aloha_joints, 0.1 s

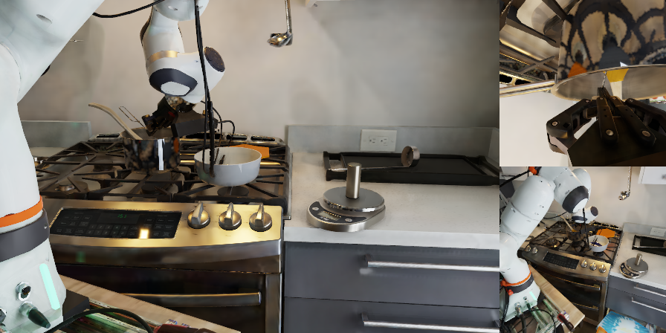R joints -45 44 61 -120 38 159 -110, 612 244 149, 18 76 -62, -97 23 1, 4. Camera -318 -554 414, 85 43 -30, 45 -89 -1
[-0.793, 0.773, 1.071, -2.101, 0.657, 2.768, -1.920, 0.04]

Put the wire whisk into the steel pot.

[-0.788, 0.758, 1.070, -2.121, 0.649, 2.796, -1.915, 0.00]
